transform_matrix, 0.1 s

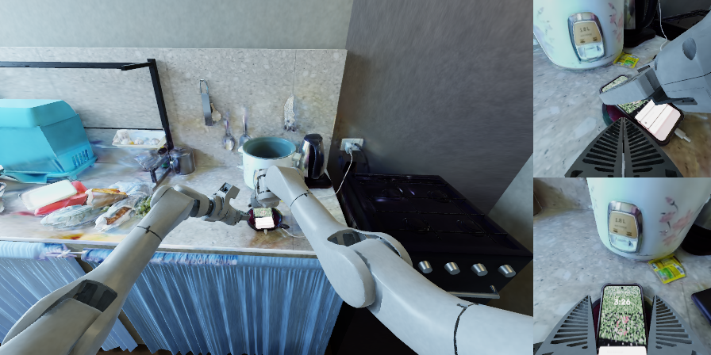R 768 39 43, 66 8 -74, 12 -99 0, 100. L 706 97 29, 57 -46 -68, -63 -78 0, 0. Base. Camera 53 23 626, 85 0 -53, 0 -100 1
right matrix: 0.739 0.116 0.663 0.768 0.084 -0.993 0.080 0.039 0.668 -0.003 -0.744 0.043; gripper: 0.100
left matrix: 0.531 -0.629 0.568 0.706 -0.427 -0.777 -0.462 0.097 0.732 0.003 -0.681 0.029; gripper: 0.000
base: 0.000 0.000 0.000

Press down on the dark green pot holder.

right matrix: 0.738 0.115 0.665 0.768 0.082 -0.993 0.080 0.039 0.669 -0.005 -0.743 0.043
left matrix: 0.531 -0.629 0.568 0.706 -0.427 -0.778 -0.462 0.098 0.732 0.003 -0.681 0.025
